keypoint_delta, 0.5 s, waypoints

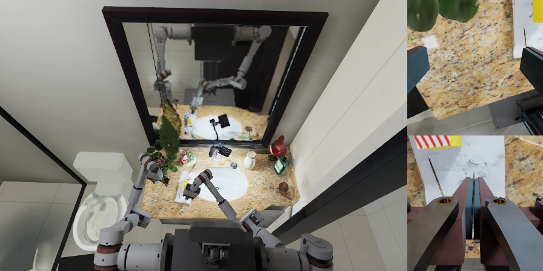R -96 1361 465, -24 97 7, 93 24 -26, 1. L -251 1274 521, 13 99 -4, 95 -14 -29, 77. Camera 1395, 0 82 57, 100 -1 0

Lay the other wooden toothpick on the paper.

R494504514485497504513504496 L500500500504499498496501501
